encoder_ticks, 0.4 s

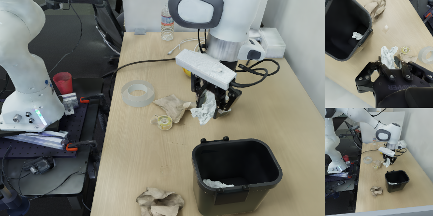R joints -19 13 -7 -112 -4 121 -62, 515 -274 162, -12 -8 -99, -60 80 1, 53. Camera 311 -756 656, 12 71 -69, 99 -16 0
1832,2190,1967,773,2005,3427,1344,53

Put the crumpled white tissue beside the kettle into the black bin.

1784,2193,1966,889,2045,3333,1134,13
